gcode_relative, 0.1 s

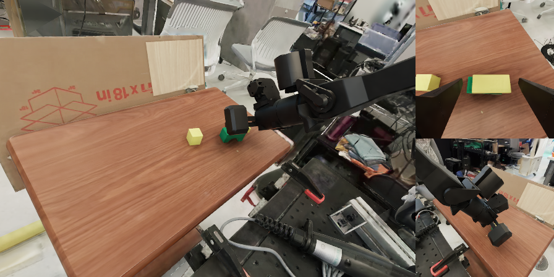R 520 -127 58, 62 -19 -76, -29 -96 0, 85. Camera 313 308 367, 43 -64 -64, -64 -71 28

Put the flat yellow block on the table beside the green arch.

G91 G1 X0.1 Y-0.5 Z-2.6 A0.0 B0.0 C0.0 S83.3
